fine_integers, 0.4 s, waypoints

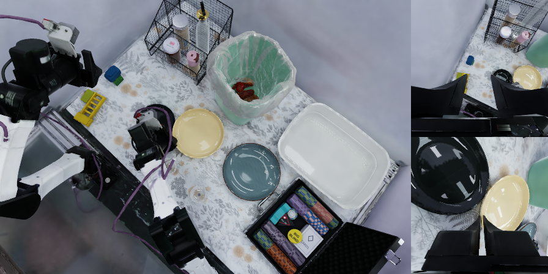R 274 144 34, 60 23 -77, 76 -47 45, 5. L 247 411 301, 75 33 -57, 40 -91 1, 59. Camera 188 -95 963, 18 16 -97, 66 -75 0
27357,14435,3369,23809,15328,9981,486,24718,41084,30055,-25757,-5501,-13453,5860

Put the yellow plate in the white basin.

26536,13240,7363,23799,15420,9776,0,24718,41084,30055,-25765,-5499,-13442,5942
